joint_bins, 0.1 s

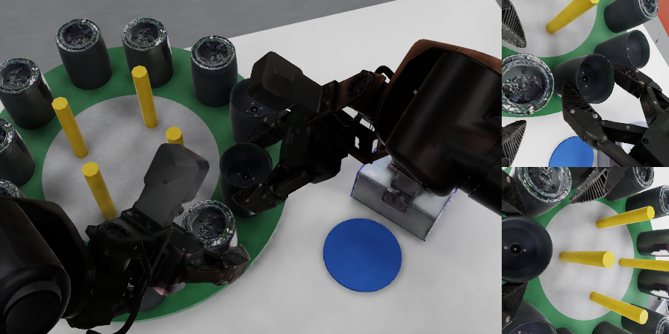R joints -52 -35 56 -93 -28 49 38, 533 -44 98, 22 60 -77, 93 -36 -1, 69. L joints -39 34 -48 -113 68 66 25, 464 3 90, 46 -45 -77, -70 -71 0, 86. Camera 122 13 838, 49 -9 -87, -17 -98 0

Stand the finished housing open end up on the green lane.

128 128 128 130 128 125 129 222 127 127 128 129 129 130 127 124
